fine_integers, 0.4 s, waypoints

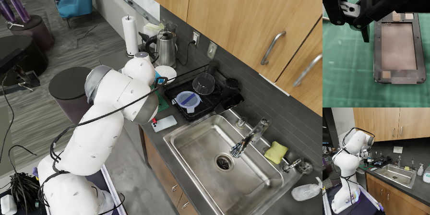R 502 417 19, 2 0 -100, 3 100 0, 89. Camera 161 -269 909, 34 51 -79, 83 -55 0
50186,41732,1905,464,31234,13,8940

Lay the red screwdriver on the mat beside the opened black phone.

48551,37970,8240,8872,30101,-77,8894
